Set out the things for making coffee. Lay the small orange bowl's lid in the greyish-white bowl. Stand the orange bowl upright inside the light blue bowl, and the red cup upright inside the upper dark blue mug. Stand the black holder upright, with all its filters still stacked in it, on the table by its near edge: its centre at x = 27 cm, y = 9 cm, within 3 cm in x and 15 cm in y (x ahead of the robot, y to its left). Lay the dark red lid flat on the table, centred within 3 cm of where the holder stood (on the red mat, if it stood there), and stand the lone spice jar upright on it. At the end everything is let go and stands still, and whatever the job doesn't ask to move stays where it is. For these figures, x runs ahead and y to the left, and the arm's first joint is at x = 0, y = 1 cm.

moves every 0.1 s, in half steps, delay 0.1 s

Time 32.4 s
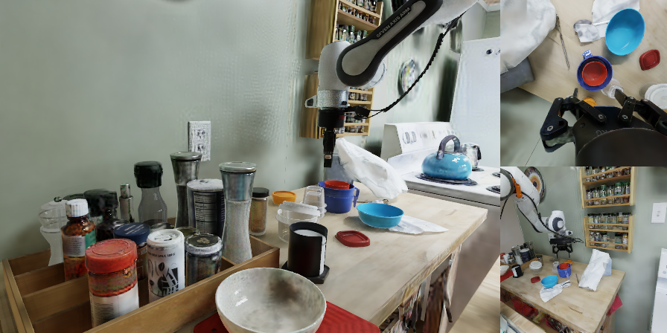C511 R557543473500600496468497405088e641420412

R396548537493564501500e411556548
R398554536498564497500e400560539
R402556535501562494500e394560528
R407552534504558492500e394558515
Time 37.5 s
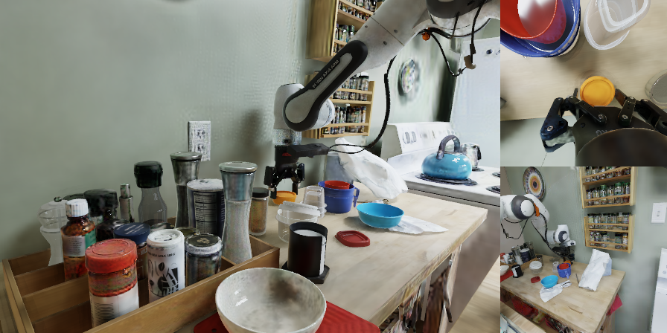C511 R528571482500600500419500442088e608442420

hold
hold
hold
R502498499500500500460
R502498499500500500460
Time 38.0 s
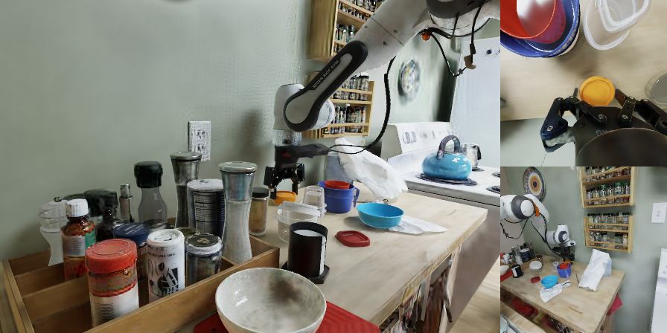C511 R528571482500600500419500442086e607442420

R502498499500500500460
R502500499500500500460
R502500499500500500460
R502500499500500500460
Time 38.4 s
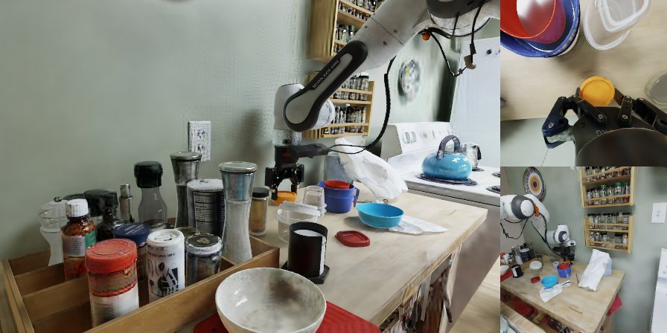C511 R528571482500600500419500442079e608442420

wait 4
R502474499
R502448499
R502420496
R504398492
R508390478
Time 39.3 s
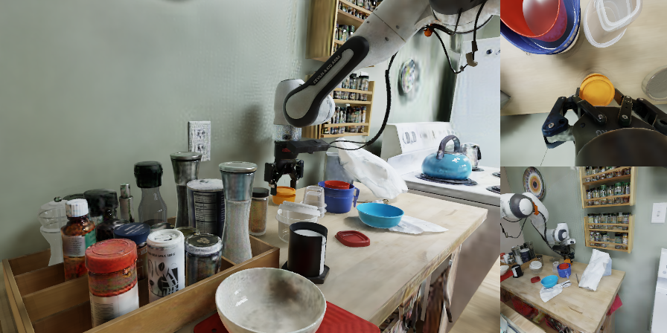C511 R527566483499600502419500442079e609439418

R508388468493500498490
R509394454493500498490
R507400445492502499490
R509408434492502499490
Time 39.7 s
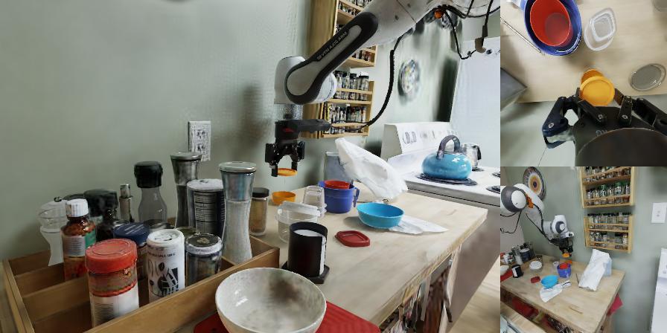C511 R527550482500600503419502441079e612432413

R508414424490502500490
R510424413490502500490
R511430404492502499490
R510440397492502499490
